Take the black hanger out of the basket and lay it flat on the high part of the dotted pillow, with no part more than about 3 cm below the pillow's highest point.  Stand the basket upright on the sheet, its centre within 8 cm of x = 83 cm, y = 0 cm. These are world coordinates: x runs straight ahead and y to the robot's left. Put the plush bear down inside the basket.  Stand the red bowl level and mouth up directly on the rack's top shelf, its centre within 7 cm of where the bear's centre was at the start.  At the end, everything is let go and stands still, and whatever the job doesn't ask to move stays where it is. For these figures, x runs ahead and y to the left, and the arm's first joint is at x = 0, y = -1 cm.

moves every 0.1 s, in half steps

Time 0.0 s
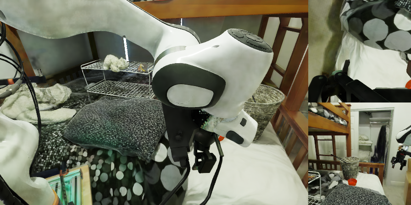C530 R521596331486595527492472596088e418489305

R508498515502500498460
R516494530501502496460
R534490560505504493460
R547486585507506491469
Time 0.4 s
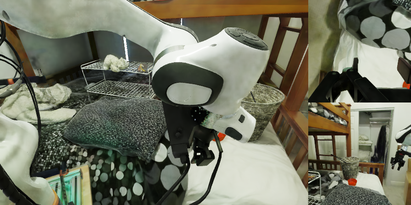C530 R522596336488595528492471595060e418489305

R567480614508508487480
R582478634508508485490
R592476651510510485500
R597474659512510484500
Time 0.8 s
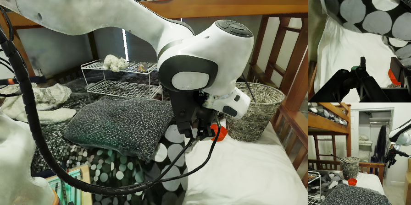C530 R532592355497594533492467594044e423490309

R602474662512510484500
R606476662512512484500
R606476662512512484500
R608476663512512484500
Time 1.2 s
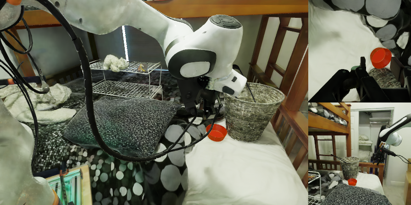C530 R544588379507592538492462592044e431492316

R608474665514512482500
R609474667514512482500
R609474667514510484500
R609474669514510484500
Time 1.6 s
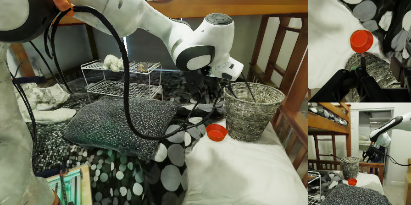C530 R556585399517589542492458591044e440496324

R610476665514510484500
R610476663514510484500
R602480650512510484500
R597482637510510485500
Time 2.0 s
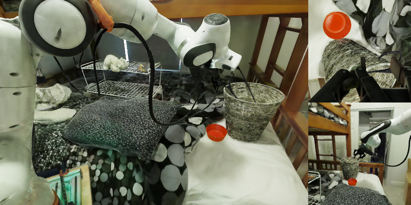C530 R569581425526584548492452588044e450506336

R584484614508508487500
R575486597507508489500
R562486575505506491500
R554488557505506491500
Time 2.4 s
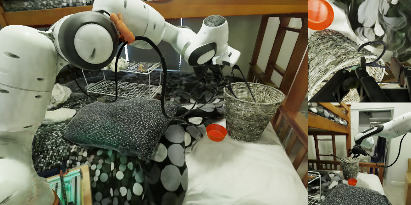C530 R577579438531581550491449586044e457514343

R541492535503504494500
R531494520501504496500
R522494511
R517494506
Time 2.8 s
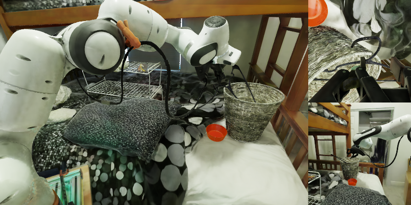C530 R579579441533579551491448585044e459517345

R515496504
R512496502
R510498501
R508500501
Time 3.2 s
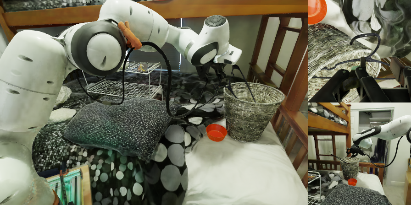C530 R581578442534579551492448585044e459518345

R504502499
hold
hold
hold
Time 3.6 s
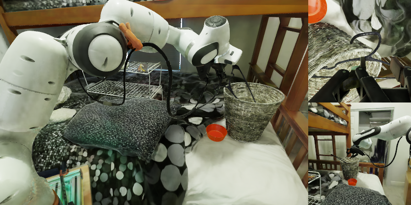C530 R581578442534579551492449586044e460519346

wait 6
R500510512498498500500
R501520526
R508536545496496499500
R516550560496496497500
R524560561
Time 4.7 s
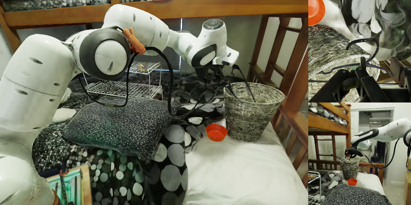C530 R581583447533580550490451586044e461523349

R530562561
R533558550
R534552542
R533542534
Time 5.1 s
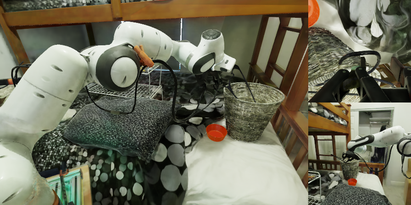C530 R583592454534580549489451587044e465532354

R530536528
R525528523
R521522519
R516514514
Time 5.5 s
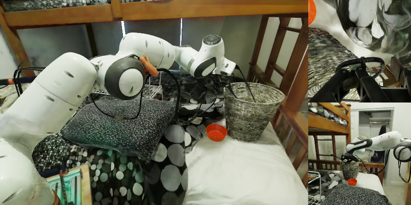C530 R586597457534580549489451587044e467539356

R513506508
R511500505
R508498503
R508500501
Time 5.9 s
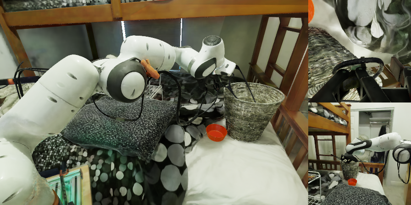C530 R586597458534580549489451587044e468541356

R506502499
R506504499
R504502499
hold
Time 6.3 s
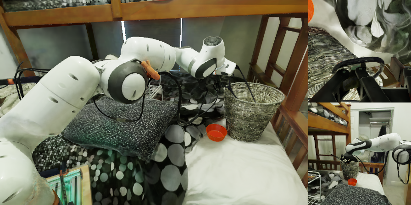C530 R587597458534580549489451587044e468542356

hold
hold
hold
hold
hold
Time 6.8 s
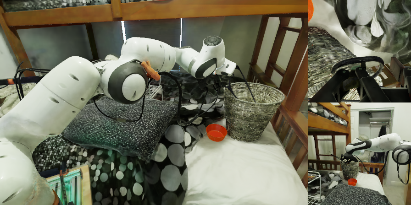C530 R587597458534580549489451587044e468543357

R500500498500500500460
R500500498500500500460
R500500500500500500460
R500500500500500500469
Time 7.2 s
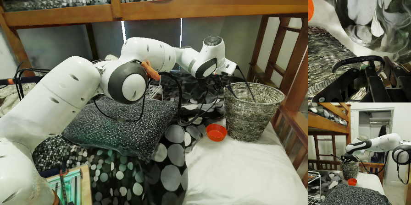C530 R587597458534580549489451587016e469543356

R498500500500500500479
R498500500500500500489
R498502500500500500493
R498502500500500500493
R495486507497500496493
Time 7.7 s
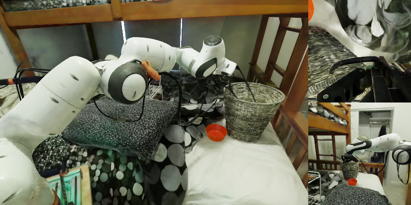C530 R587597458535580549489451587007e468543357

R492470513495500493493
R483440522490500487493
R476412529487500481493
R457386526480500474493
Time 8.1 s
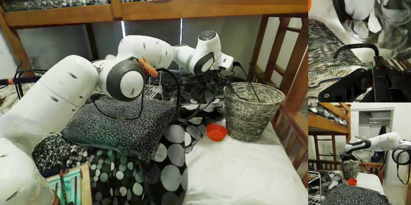C530 R587592460539580547487455588004e467542358

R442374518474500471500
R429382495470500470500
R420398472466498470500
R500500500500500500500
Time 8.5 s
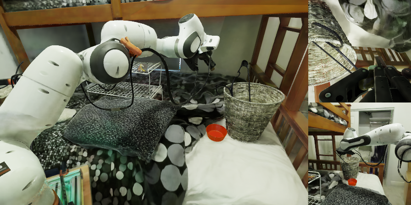C530 R578572465553577536478472593000e457532362

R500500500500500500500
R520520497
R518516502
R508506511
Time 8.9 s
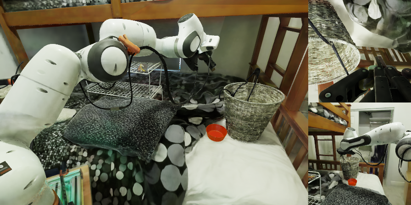C530 R579574463554577534480473594000e456531361

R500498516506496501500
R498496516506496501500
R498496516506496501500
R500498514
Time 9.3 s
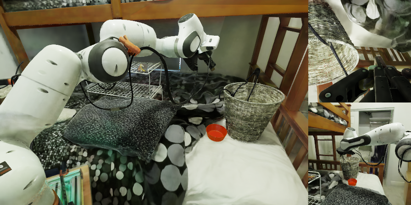C530 R579573464553577535480471594000e457532362

R501500510
R503500504
hold
hold
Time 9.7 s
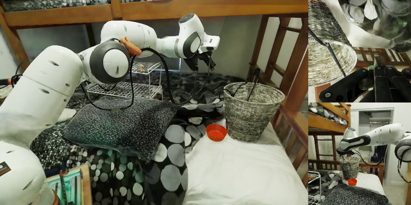C530 R579573465553577536479470593000e457533362

hold
hold
hold
hold
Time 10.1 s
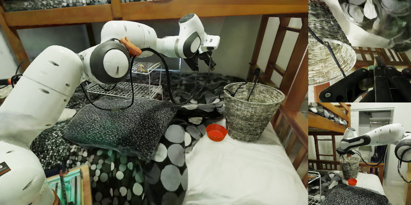C530 R580573465553577537478470593000e457533362

hold
hold
R495512491493506495537
R492520483487510490537
R486538468475520481534
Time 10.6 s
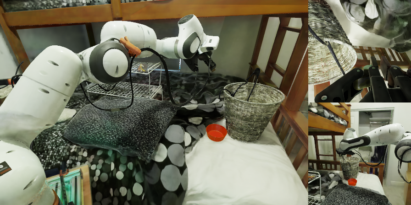C530 R580574465555576534478474594017e456533363

R480550454466528474524
R470564439459538467515
R466570426452542460506
R467568420454544458500
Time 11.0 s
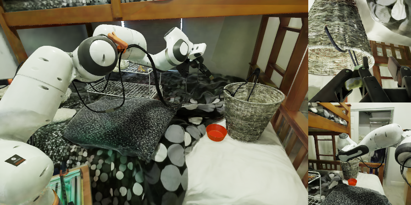C530 R575585459570571509490497599037e447533369

R471562417454542458500
R479546420461540463500
R486530425465536464500
R496510438474528469500
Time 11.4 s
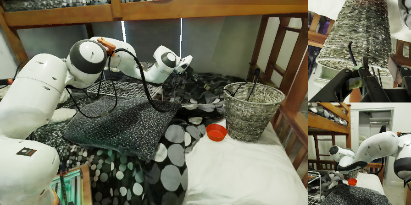C530 R571597451579559484506518598037e437539377

R499498448480524474500
R503484459489518481500
R504472467494514485500
R505464475496510488500
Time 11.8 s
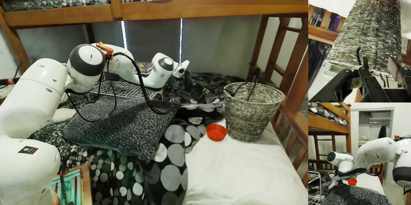C530 R570600448581553477511524596037e434542380

R503464477498510488500
R501466480499510490500
R499468480499510490500
R498474486499508492500
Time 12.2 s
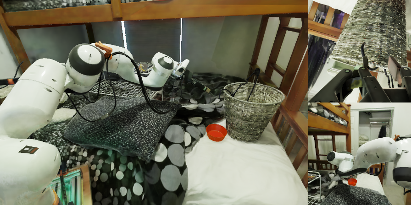C530 R571597446582551474515524596037e434542380

R499484490501504496500
R499492494
R499498494
R499502494
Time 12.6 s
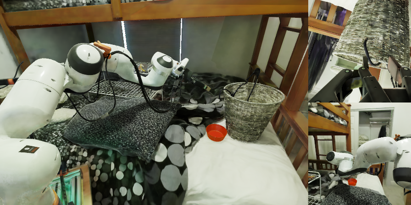C530 R571595446583549473517524596037e433542380

R497504496
R498502498
hold
hold
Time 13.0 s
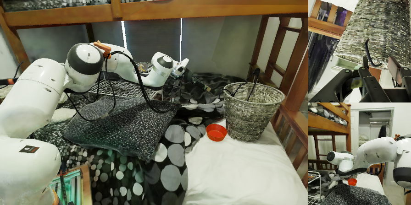C530 R571596445583549473517524596037e433542380

hold
hold
R498502502
R500504502
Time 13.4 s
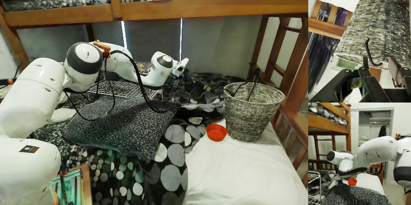C530 R571595445583549473517523596037e433541380

R500504502
R501504504
R501502504
R501502504
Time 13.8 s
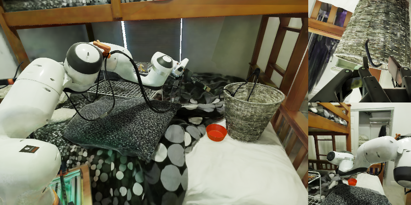C530 R571596445583549473517523596037e433541380

hold
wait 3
R515506492494498501500
R528512484488494502500
R545520474482490502500
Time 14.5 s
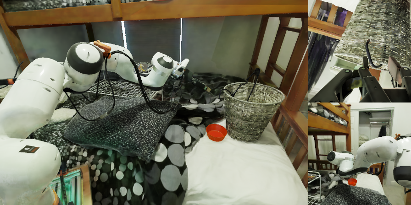C530 R572596444583549473515526595037e434541380

R559526470478486503500
R565530471480488503500
R563532476484490500500
R556530485488494500500
